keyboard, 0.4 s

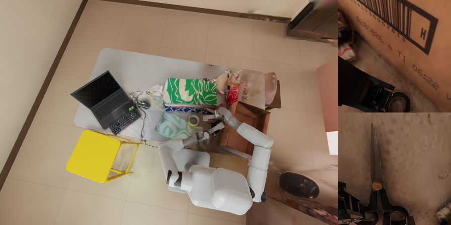R 465 1231 273, 28 96 -2, 0 2 100, 18. L 452 1235 218, 72 57 40, 48 0 -87, 14. Camera 1251, 0 96 28, 100 0 0

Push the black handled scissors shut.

L> d2 f1 w5 q1 x1
